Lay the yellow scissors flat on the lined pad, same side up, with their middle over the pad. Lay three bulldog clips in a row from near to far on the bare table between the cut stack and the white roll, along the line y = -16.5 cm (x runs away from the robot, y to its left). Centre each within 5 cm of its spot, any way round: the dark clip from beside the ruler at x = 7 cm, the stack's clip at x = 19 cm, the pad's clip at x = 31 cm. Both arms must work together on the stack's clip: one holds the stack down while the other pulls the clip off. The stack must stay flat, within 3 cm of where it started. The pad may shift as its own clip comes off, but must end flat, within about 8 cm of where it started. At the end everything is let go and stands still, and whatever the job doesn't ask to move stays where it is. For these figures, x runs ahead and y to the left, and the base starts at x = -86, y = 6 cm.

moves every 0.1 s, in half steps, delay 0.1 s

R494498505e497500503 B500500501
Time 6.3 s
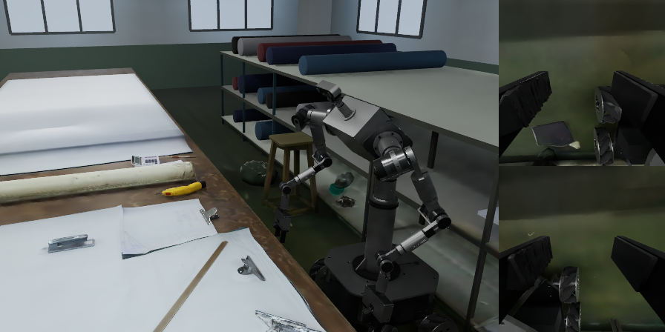C520 R548817816489599493474504596073e614705844 L628817625488599498472498596072e692696640

R478492523501502503500e490500518
R461482546501504504500e481500536
R441472568503506505500e471498554
R424462583505508506500e460494567
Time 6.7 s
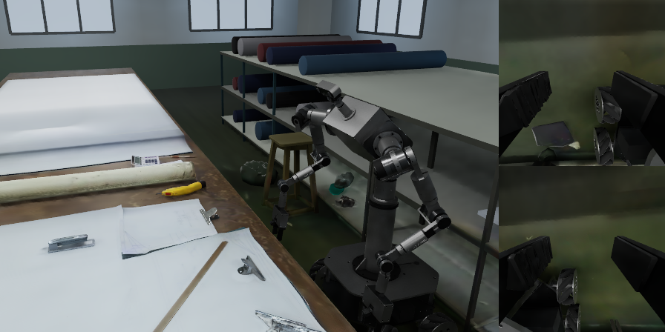C520 R541814825487599494478503597073e610705851 L628817625488599498472498596072e692696640

R412446590501506509500e452488579
R398430594501506511500e444478592
R393414588501504509500e432470598
R388398578501500509500e425458600
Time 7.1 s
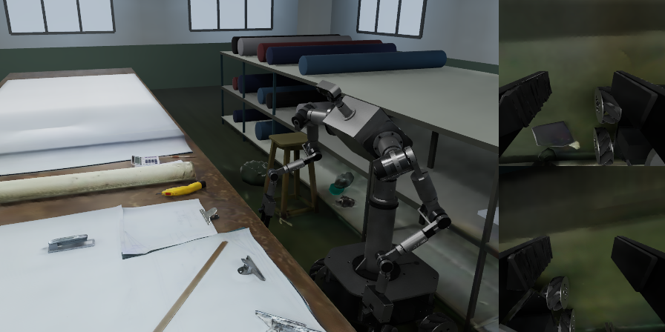C520 R521800844481598495484502599073e598700869 L628817625488599498472498596072e692696640

R389386562499496510500e417444598
R397376543498492508500e412432594
R409368522499488504500e406420586
R425366500499484502500e401410576
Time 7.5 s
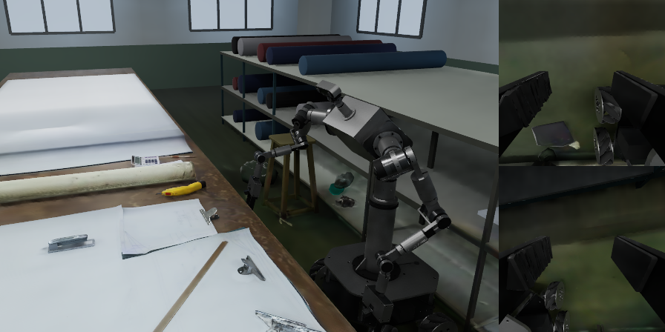C520 R500774853477597491481504598073e580687888 L628817625488599498472498596072e692696640

R442368478498480499500e399402563
R464374462500476494500e398398546
R483384453503474490500e399398529
R503394442504474489500e403398516
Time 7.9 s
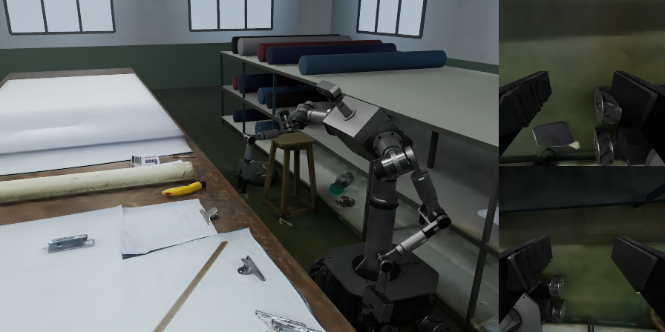C520 R492747845483598486467507594073e560666899 L628817625488599498472498596072e692696640

R522408442507472485500e409400503
R536420446507472483500e415408490
R541432454509476484500e428418482
R545444464511476485500e434426476
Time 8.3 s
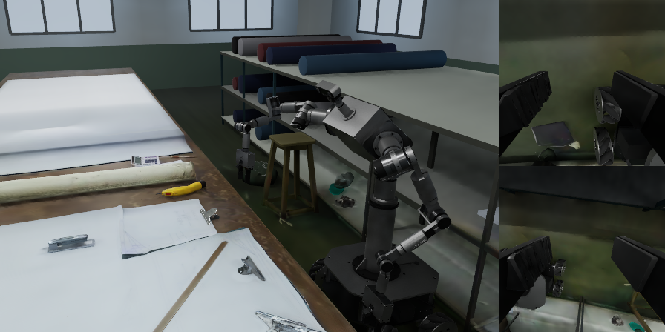C520 R499729833498599489451509587073e543647899 L628817625488599498472498596072e692696640

R545454470510478486500e447438475
R540466479510484488500e457452476
R531478487507488492500e470466480
R520490496506492495500e483482488
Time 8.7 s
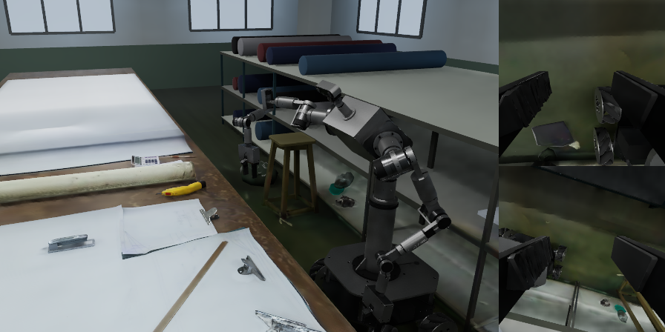C520 R507721828507600495442509581073e533637895 L628817625488599498472498596072e692696640

R507496498e489488495
hold
hold
hold
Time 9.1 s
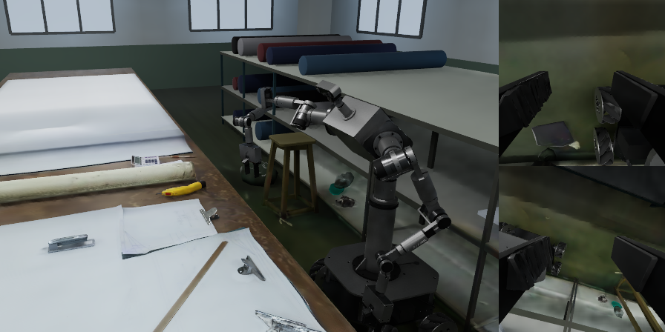C520 R508721827508600496441508580073e532635894 L628817625488599498472498596072e692696640

hold
R496496501e495496496
R478488497503502503500e486486490
R457476491506504508500e472472477
R443464482507504511500e461458465
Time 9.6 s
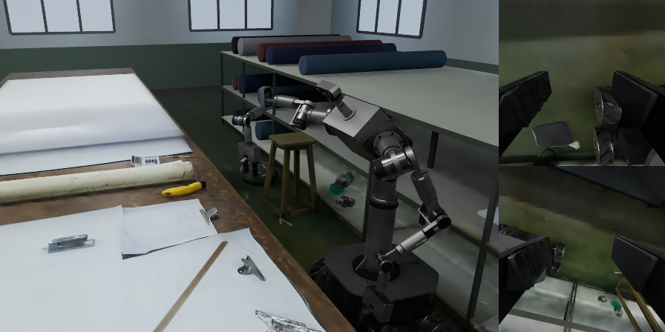C520 R504718827506600498442505581073e528631890 L628817625488599498472498596072e691696640

R427450467509504513500e451448449
R417438449509504518500e443442432
R419432431509504519500e443438420
R424426408507502519500e442434403
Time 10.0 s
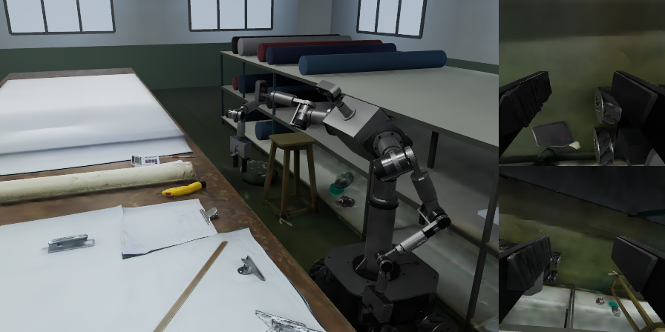C520 R486705816493600504446493584073e518620877 L628817625488599498472498596072e691696640

R434424381503500518500e445436387
R452426358500500519500e453442373
R477432338497498516500e463448361
R504440323495496511500e474458354
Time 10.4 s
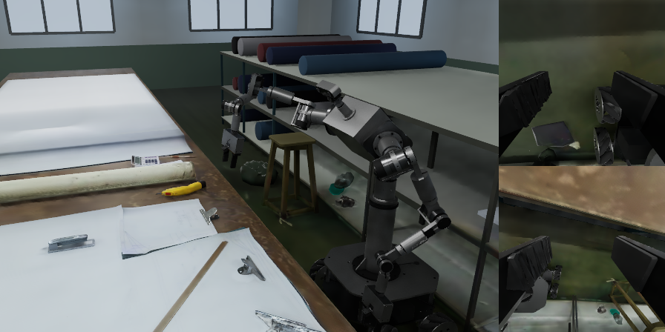C520 R476689787481598504449487585073e508608852 L628817625488599498472498596072e691696640

R529450316493494508500e486468349
R554460316493492504500e498476349
R579472325492494500500e511486357
R596482339492494498500e520494366
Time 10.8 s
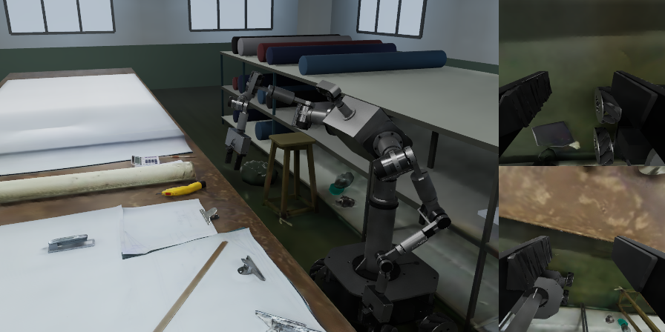C520 R484680752478597498447490584073e506602825 L628817625488599498472498596072e691696640

R605488355493492496500e529500377
R610496375494492494500e533504393
R604500400496494492500e534506410
R588500425498494493500e530508430
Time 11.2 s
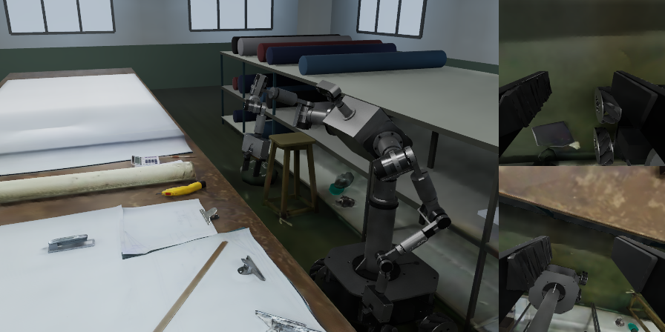C520 R509678720483598491443498582073e512603799 L628817625488599498472498596072e691696640

R568502448497496495500e524506451
R540502471e515502473
R514500490e505500489
hold
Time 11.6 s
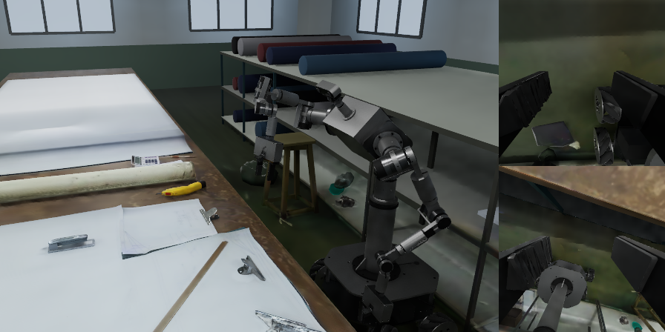C520 R519678712486598489442501581073e516604790 L628817625488599498472498596072e691696640

hold
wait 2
L490498497e495504494
L463494493501502503500e484514476
L426486488505504504500e466526454
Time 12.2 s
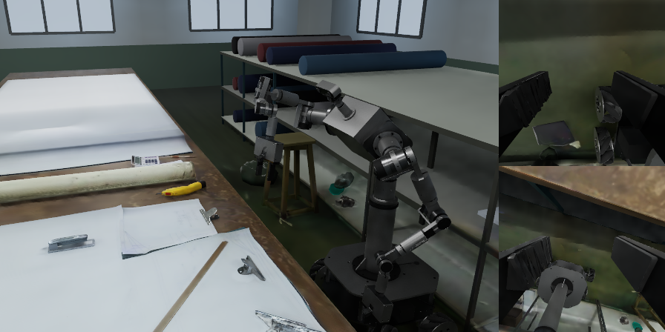C520 R519678712486598489442501581073e516604790 L626816625488599498473498596072e689698637

L396476485506508502500e447534435
L376464481506512502500e429536417
L363450475506514502500e415532403
L372436475505518497500e401522394
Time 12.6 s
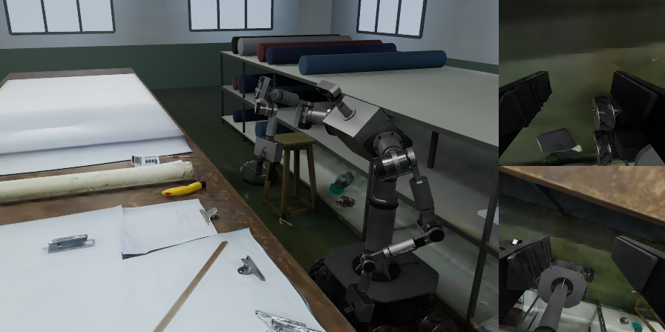C520 R519678712486598489442501581073e516604790 L601809621488599505480493598072e675704621

L386422469500522494500e393506385
L410414458495524488500e389488384
L435406440491526482500e388470388
L460402431486522479500e394454396
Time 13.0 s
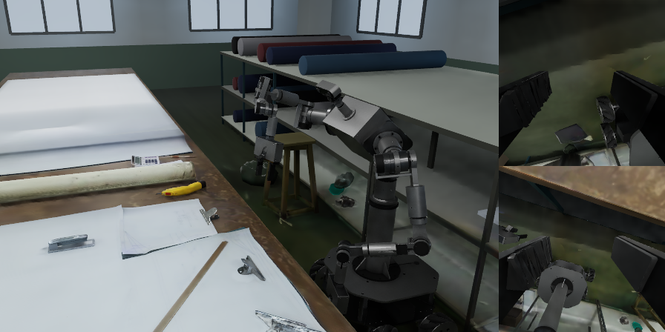C520 R519678712486598489442501581073e516604790 L583791613500600504497496600072e653702598

L483400419482520476500e406442406
L504400405477518472500e420432415
L522402402475512471500e437426426
L530408409476508476500e454430440
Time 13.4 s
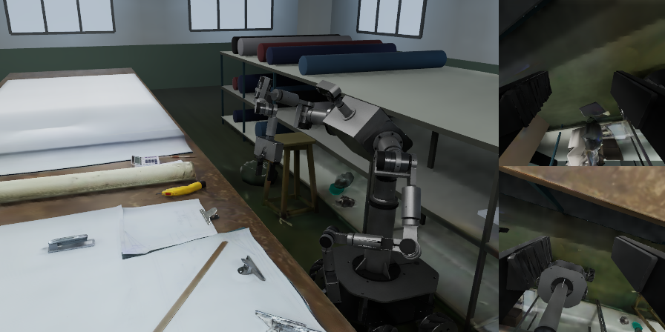C520 R519678712486598489442501581073e516604790 L585770594521597488510510599072e636690579

L530420423481504480500e470438453
L525438441484504485500e478454468
L514464467490502491500e488474484
L504488487e495490494
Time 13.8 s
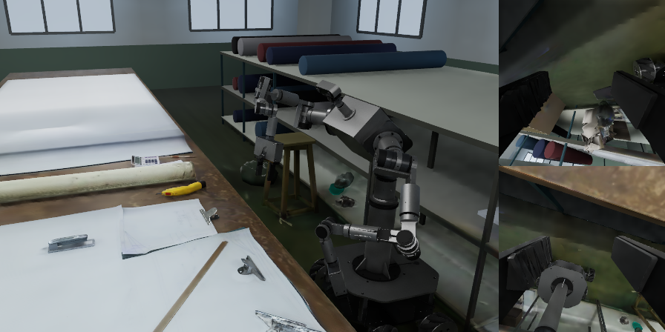C520 R519678712486598489442501581073e516604790 L590756582532592476515520597072e630680572

hold
hold
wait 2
L495494496e497496497
L482474484499498504500e491480489
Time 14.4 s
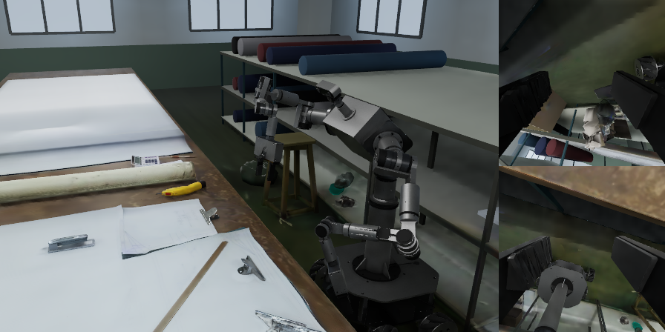C520 R519678712486598489442501581073e516604790 L590756582532592476515520597072e629678570

L464446468495496509500e484460476
L453418454495496511500e480440469
L451394443494494513500e484422464
L457376436495488515500e497408463
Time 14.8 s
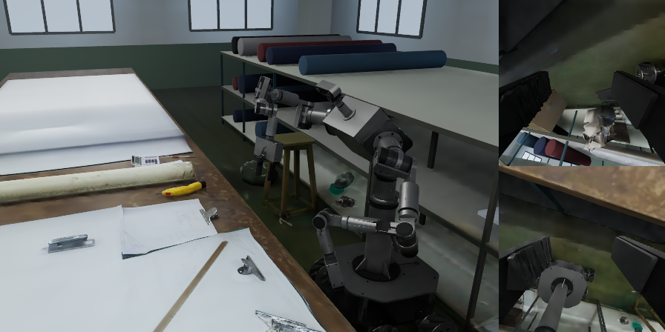C520 R519678712486598489442501581073e516604790 L581739573527593474509524597072e627665565

L468362436497484518500e513398464
L489352434496482520500e535394469
L516352442499478518500e558398476
L538362451500474519500e577408486
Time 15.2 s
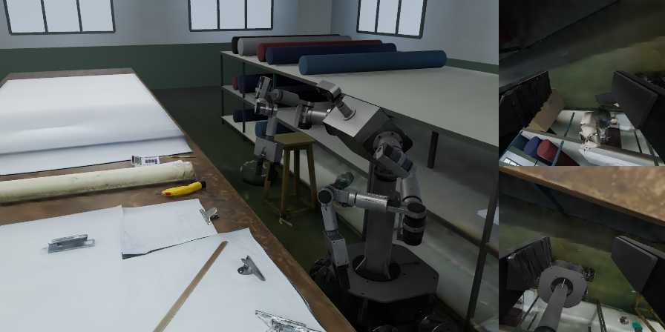C520 R519678712486598489442501581073e516604790 L580709560519595476494526596072e634645559

L557378463506470521500e597426496
L572398478511470520500e607444506
L576418492513472519500e608464516
L574440504516474517500e602484523
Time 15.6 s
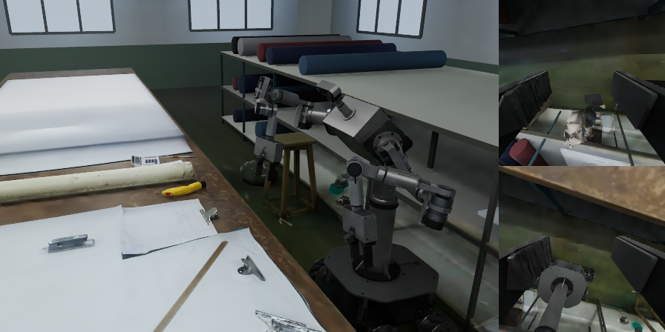C520 R519678712486598489442501581073e516604790 L594686556509599487471515594072e653633559

L567458512516476517500e592498526
L555474517514480515500e578506526
L541484517512486510500e556510521
L522492509506492506500e531508514
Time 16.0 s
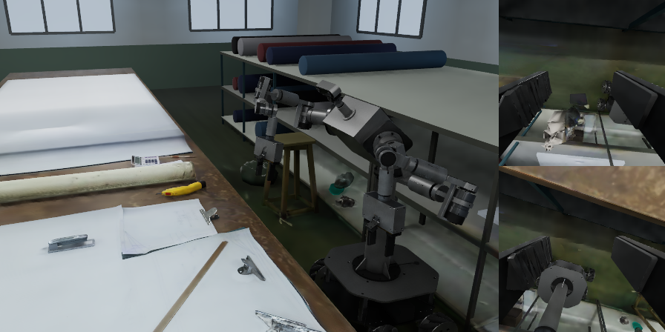C520 R519678712486598489442501581073e516604790 L606680559500600499457501590072e669632563

L508498502e511504505
hold
hold
hold
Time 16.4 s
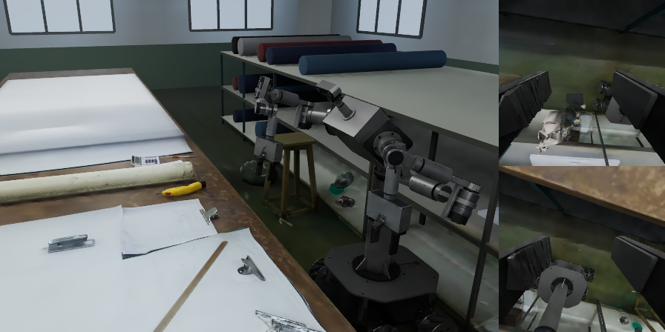C520 R519678712486598489442501581073e516604790 L608679560499600500455500589072e672632565

hold
B505499500
B509497499
B514496499
B517495499
B518495499
B518494499
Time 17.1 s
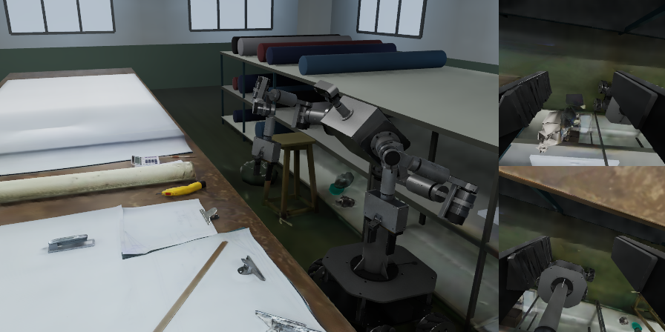C520 R515678712486598489442501581073e513604790 L604679560499600500455500589072e668633565

B518494498
B518494498
B518494498
B518494499
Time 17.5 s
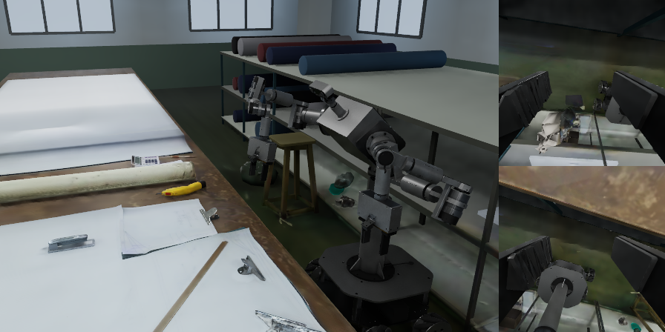C520 R510678712486598489442501581073e508604790 L599679560499600500455500589072e663633565

B518494498
B518495498
B518495498
B518495498
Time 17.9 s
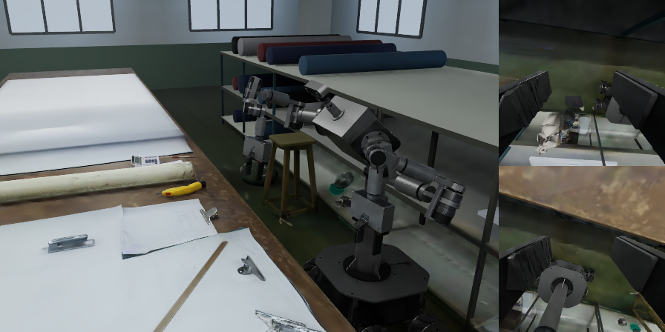C520 R506678713486598489442501581073e503604790 L594679560499600500456500590072e658633565

B518494498
B518494498
B518494498
B518494498
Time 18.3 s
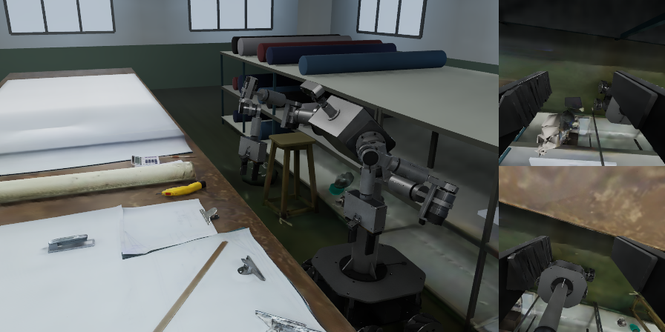C520 R500678713486598489442501582073e498604791 L587679560499600500456500590072e652633564

B518494498
B518494498
B518495498
B518495498
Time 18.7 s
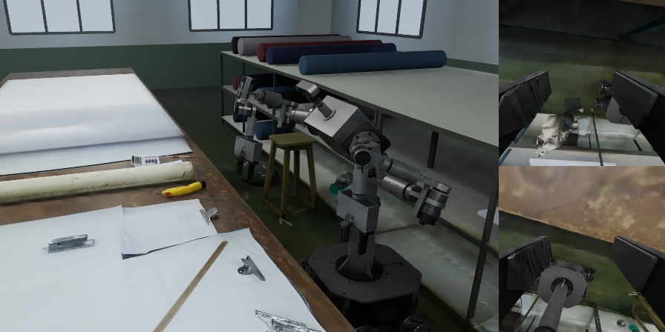C520 R495678714486598489443501582073e493604791 L582679560499600500456500590072e646633565

B518495498
B518494499
B518494499
B518494498
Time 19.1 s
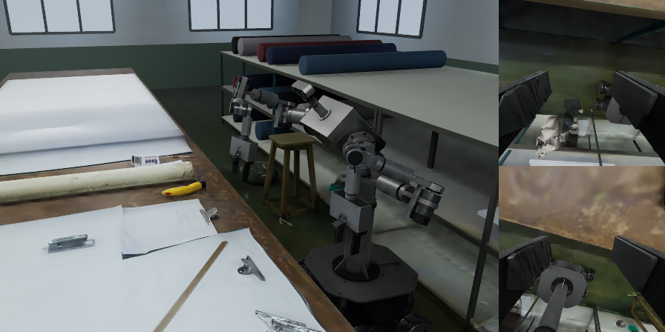C520 R490678714486598490443501582073e489604792 L576679560499600500457500590072e641633565

B518494498
B518494498
B518494498
B518494498
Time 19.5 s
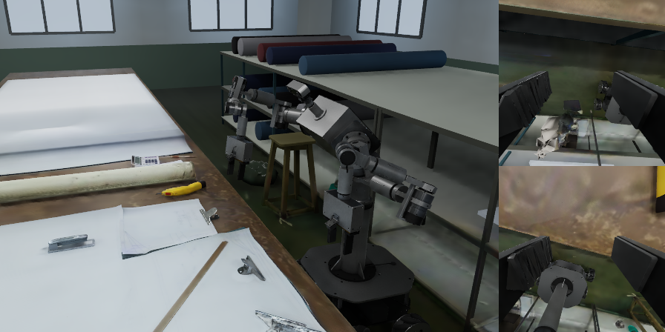C520 R485678715486598490443501582073e484604792 L571679561499600500457500590072e635633565

B519495498
B519495498
B519495498
B518494498
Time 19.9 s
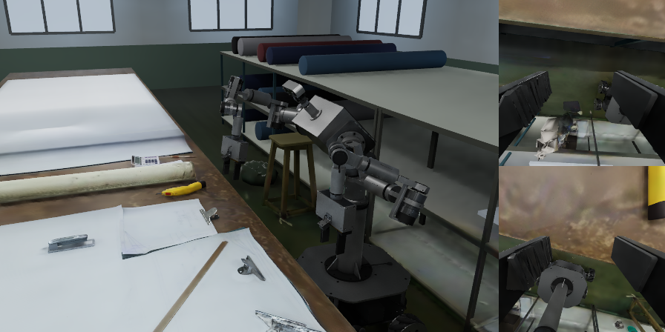C520 R480678715486598490443501582073e479604793 L565679561499600500457500590072e630633565

B518494498
B518494498
B518494498
B518494498
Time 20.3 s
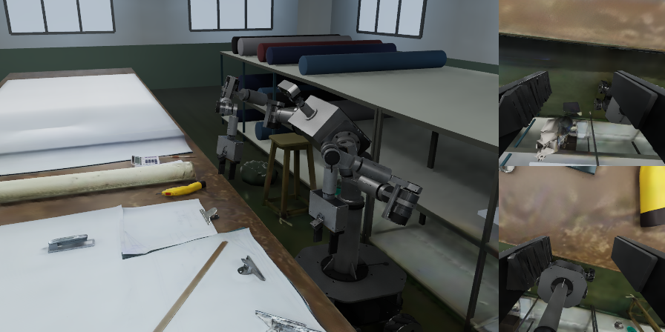C520 R474678716486598490444501583073e474604794 L559679561499600500458500591072e624633565

B518494498
B518495498
B518495498
B518495498
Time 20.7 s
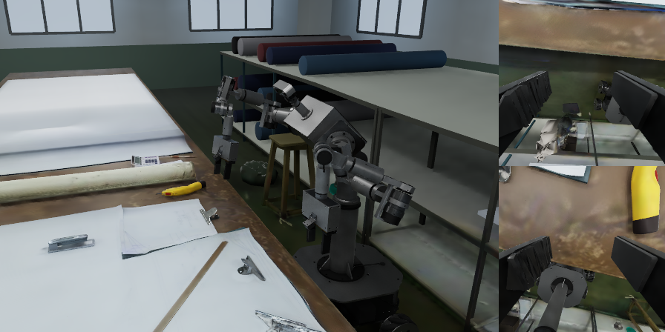C520 R469678717486598490444501583073e469604794 L554679562499600500458500591072e618633565

B518494498
B518494498
B518494498
B518494498
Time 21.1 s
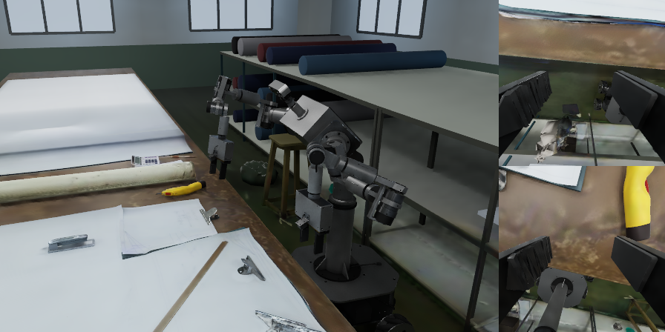C520 R464678718486598490444501583073e464604795 L548679562499600500458500591072e613633565

B518494498
B518494499
B518495499
B518495498
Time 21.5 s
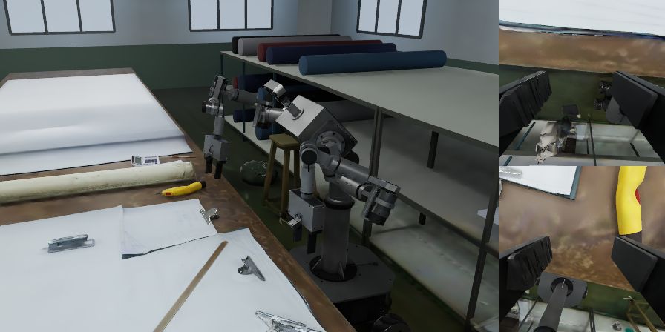C520 R459678718486598490445501583073e460604796 L542679563499600500459500591072e607633565

B518495498
B518494498
B518494498
B518494498
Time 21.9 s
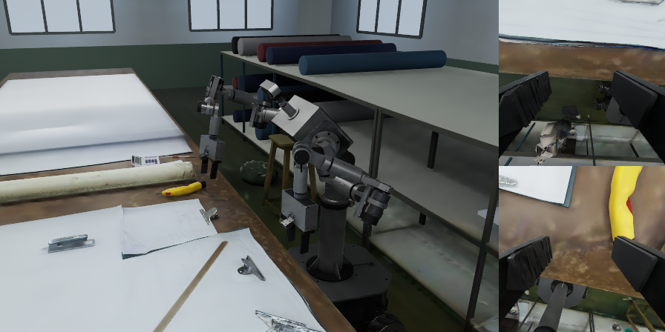C520 R454678719486598490445501583073e455604796 L537679563499600500459500591072e602633565

B518494498
B518494498
B518494498
B518495498
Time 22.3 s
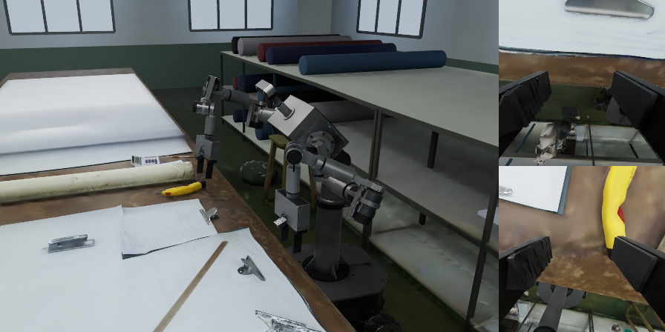C520 R449678720486598490445501584073e450604797 L531679564499600500459500591072e596633566

B518495498
B518495498
B518494498
B518494498
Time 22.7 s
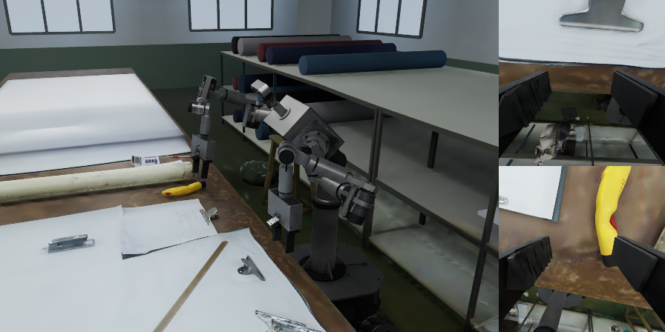C520 R444678720486598490446501584073e445604798 L526679564499600500460500591072e590633566

B518494498
B518494498
B518494499
B518494499
